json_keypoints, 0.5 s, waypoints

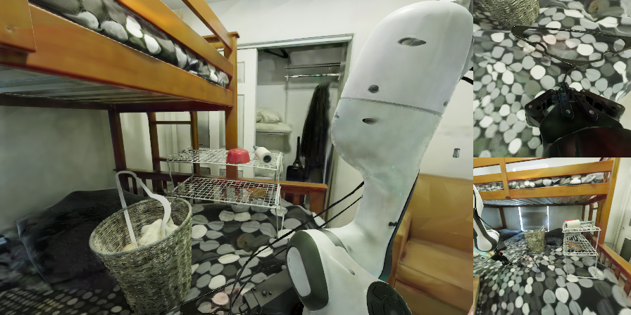R 325 272 50, 57 0 -82, 2 -100 1, 8. Camera 67 517 556, 85 -49 -20, -51 -86 0
{"arm": {"points": [256.3, 271.3, 148.2, 324.7, 286.1, 49.7, 325.2, 257.7, 49.9]}}

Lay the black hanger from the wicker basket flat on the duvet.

{"arm": {"points": [259.6, 270.5, 134.1, 326.6, 282.7, 34.8, 327.0, 262.7, 34.6]}}
